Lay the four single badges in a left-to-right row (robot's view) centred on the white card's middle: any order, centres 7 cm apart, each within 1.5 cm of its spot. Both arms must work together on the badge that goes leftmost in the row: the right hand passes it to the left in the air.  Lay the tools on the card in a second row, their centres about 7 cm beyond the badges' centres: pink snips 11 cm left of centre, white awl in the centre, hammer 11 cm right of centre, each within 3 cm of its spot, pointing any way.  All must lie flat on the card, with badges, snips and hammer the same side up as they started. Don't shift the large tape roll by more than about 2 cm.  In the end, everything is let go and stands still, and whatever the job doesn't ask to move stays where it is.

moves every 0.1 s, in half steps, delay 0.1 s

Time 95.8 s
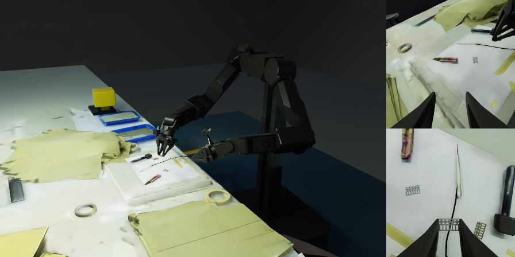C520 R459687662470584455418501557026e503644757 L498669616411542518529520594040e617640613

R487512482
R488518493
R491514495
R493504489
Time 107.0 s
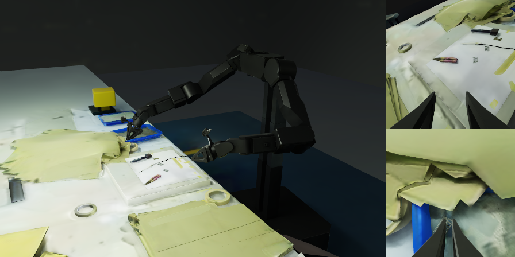C520 R402699745451582471451501587009e491631790 L498669616411542518529520594040e617640613

R491510559504506500500
R495510547
R497510544503504497500
R495508543
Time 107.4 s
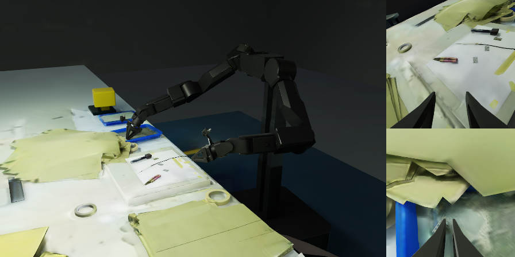C520 R400699749450582472452501588009e490629791 L498669616411542518529520594040e617640613

R493510547503506499500
R497510544503506499500
R497510542505504498500
R497508544
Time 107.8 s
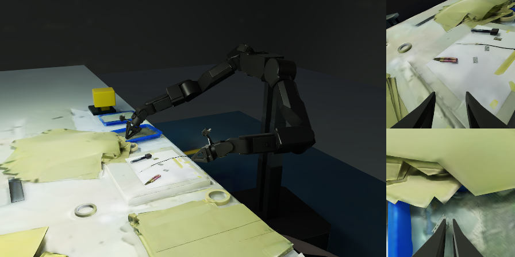C520 R399699752450582472452501588009e489628791 L498669616411542518529520594040e617640613

R497510542503504497500
R500508534
R501510532503506499500
R500506528
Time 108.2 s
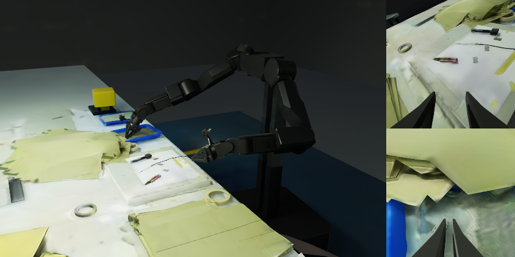C520 R398699754451582472452501588009e488627791 L498669616411542518529520594040e617640613

R500504523
R501506526
R502506518
R504506508
